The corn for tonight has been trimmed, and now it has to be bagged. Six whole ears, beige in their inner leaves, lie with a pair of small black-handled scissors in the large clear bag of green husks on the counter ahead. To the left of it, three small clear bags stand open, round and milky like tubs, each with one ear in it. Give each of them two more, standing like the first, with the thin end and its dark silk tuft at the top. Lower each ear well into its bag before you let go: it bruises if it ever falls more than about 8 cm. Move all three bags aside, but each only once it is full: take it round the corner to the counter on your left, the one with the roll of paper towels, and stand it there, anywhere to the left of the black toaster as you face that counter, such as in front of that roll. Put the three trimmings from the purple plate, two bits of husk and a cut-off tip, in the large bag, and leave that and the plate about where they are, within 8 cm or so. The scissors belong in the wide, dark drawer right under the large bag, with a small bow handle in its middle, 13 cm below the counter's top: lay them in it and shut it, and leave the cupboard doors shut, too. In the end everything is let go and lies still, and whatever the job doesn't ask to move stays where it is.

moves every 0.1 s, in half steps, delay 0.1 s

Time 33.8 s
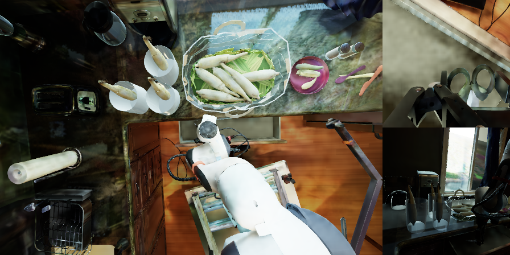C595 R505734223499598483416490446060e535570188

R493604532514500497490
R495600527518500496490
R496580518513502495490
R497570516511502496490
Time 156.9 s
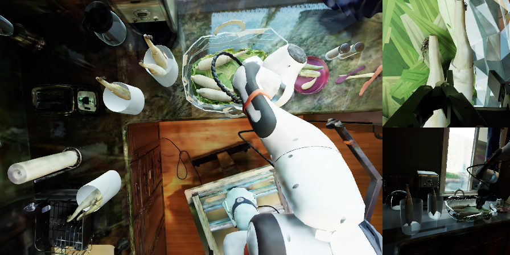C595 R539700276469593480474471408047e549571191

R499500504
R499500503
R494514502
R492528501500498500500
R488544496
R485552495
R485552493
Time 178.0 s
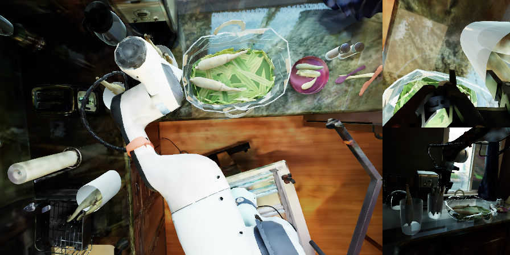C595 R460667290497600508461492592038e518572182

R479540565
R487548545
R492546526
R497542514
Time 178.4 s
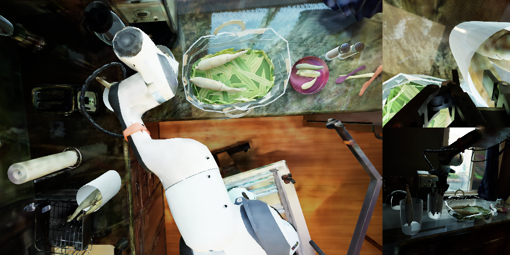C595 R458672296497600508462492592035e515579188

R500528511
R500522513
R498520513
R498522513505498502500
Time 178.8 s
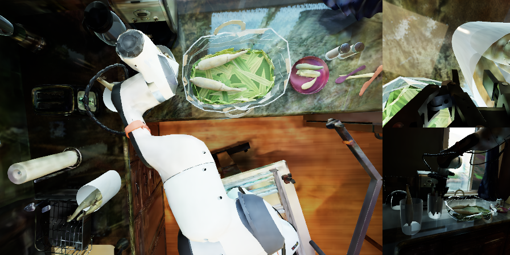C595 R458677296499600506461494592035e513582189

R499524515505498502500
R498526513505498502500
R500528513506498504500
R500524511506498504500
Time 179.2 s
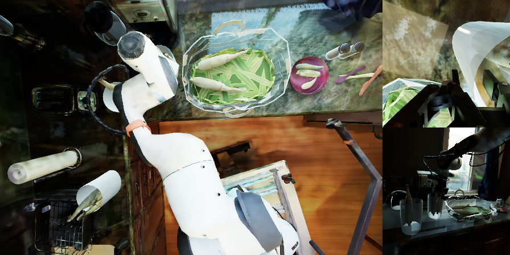C595 R458680296499600506461494592035e513583190

R500518511504498505500
R501512508503496503500
R501508508503496503500
R501506508505496502500
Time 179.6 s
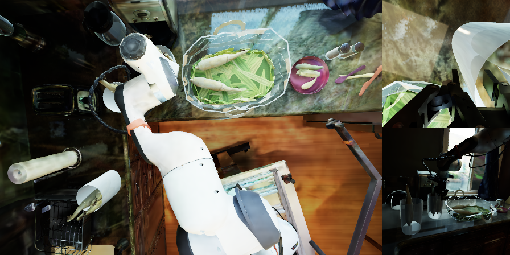C595 R457682297499600506461494592035e512583190

R501506508505498502500
R503506508
R503506503
hold
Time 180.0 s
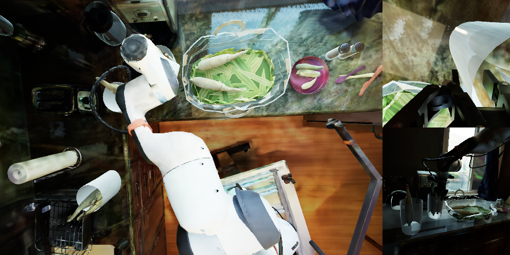C595 R457683298498600508461492592035e512583190

hold
hold
R497496497
R499496498
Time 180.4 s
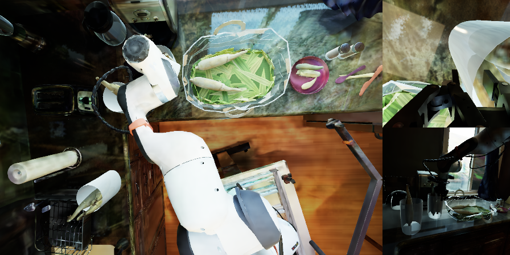C595 R458683298498600508461492592035e512583191

R499496498
R502496499
R502496499
R502496499
R502496499
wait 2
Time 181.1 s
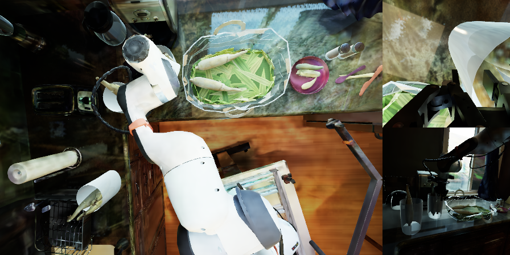C595 R457683298497600508461492591035e513583191

hold
hold
R501500497500500500465
R501500497500500500465
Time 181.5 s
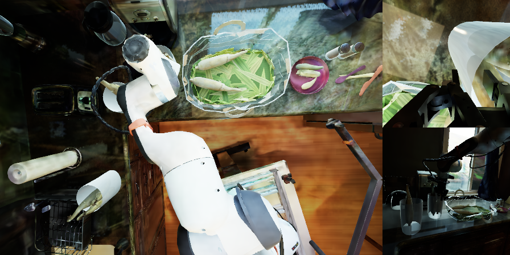C595 R457683298497600508461491591033e513583190

R501500497500500500469
R502500499500500500479
R502500499500500500489
R501500502500500500493
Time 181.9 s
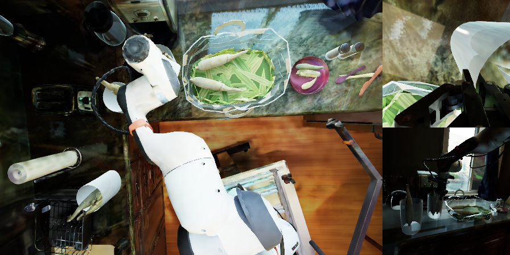C595 R458683298497600508460492591007e513583190

R499500503500500500493
R499500503500500500493
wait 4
R500466500496498499493
R501434496492498496493
R504420471492490496493
R505408454495482498494
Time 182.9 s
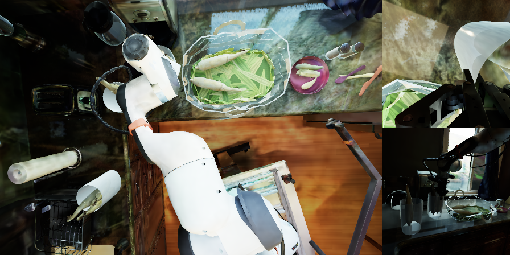C595 R459682296499600505460495592005e513582190

R508406433495476498495
R512422410496472499495
R517440394498468501495
R521454386500468500495
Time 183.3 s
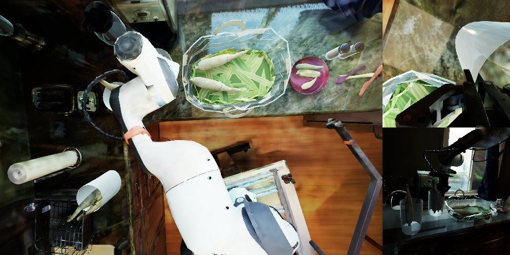C595 R459674289500600502450499587005e516577186

R518464408501474502495
R515466412504474505495
R513468412506472506495
R513466406506470506495
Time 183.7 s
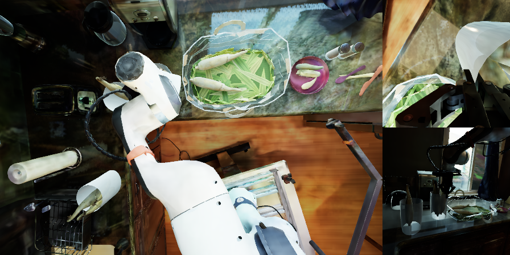C595 R462673276502600499440502580005e520569179

R510464422506476506495
R502462418506474506495
R493462417506470506495
R489464410506466506495
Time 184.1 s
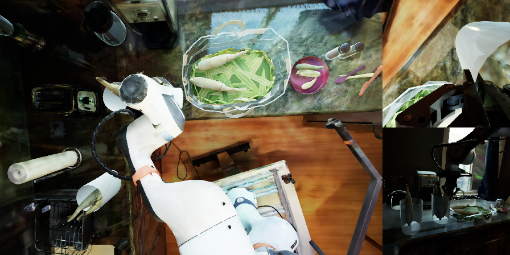C595 R463673264502600499429502571005e524563172

R473466408507462508495
R463466409507462508495
R457466418505464509495
R448466425505464509495
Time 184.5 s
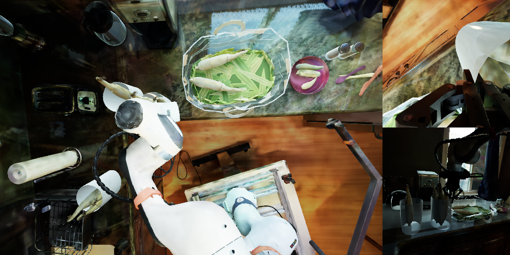C595 R460673248502600499416502555005e528559165

R438466435505464509495
R428466443507464508495
R445466465506474506495
R439466471506476506495
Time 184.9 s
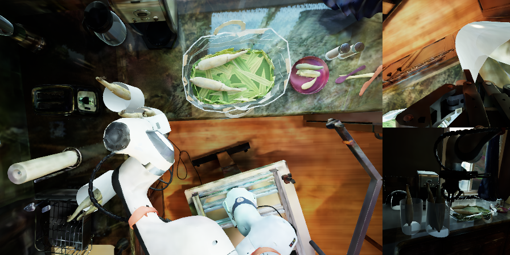C595 R453673238501600498408502540005e529558161

R431468474505474507495
R416468473505472507495
R424468483505478507495
R414470484505476507495
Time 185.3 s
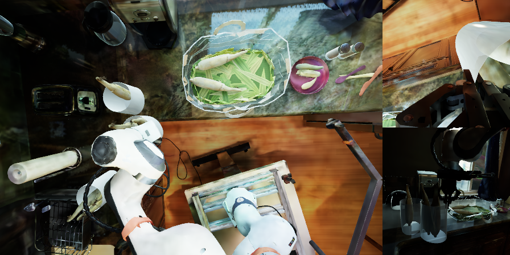C595 R444673229501600499403501526005e527558160

R407474485504474505495
R400476481504472505495
R413478489502478506495
R410478486501476504495
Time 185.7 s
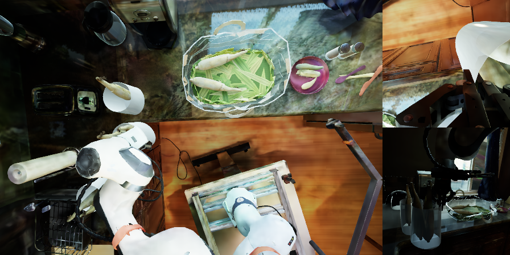C595 R435672224500600500401500515005e524559160

R407476485501474504495
R399476479501472502495
R415474484501478502495
R412474481501478502495
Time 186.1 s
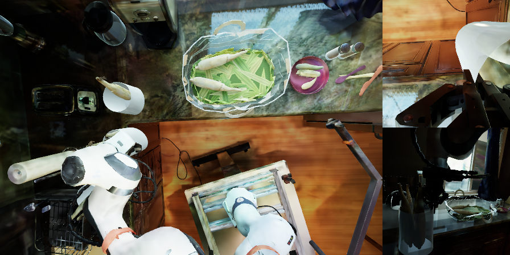C595 R423673219498600500400498500005e518561161

R410474480501474502495
R403474473500472500495
R417474481500478500495
R412476479500476500495
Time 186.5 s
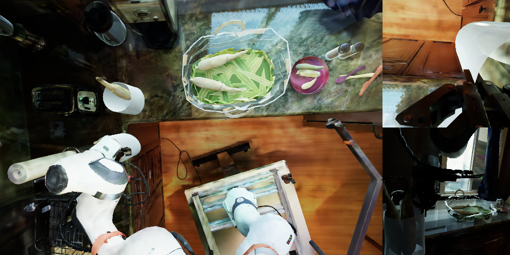C595 R414673214498600500401498488005e514564162

R409478478500474500495
R401478472500472500495
R414478480499478503495
R411478477499476503495
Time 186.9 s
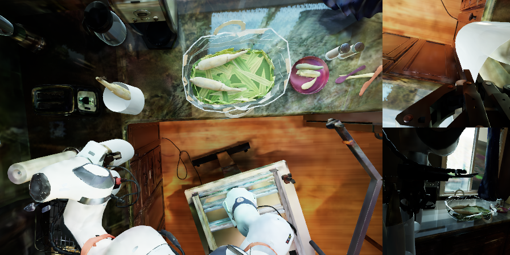C595 R403673209499600500403499476005e508568163

R408478476500474500495
R400478470500472500495
R413478476500478500495
R418496479501480502495
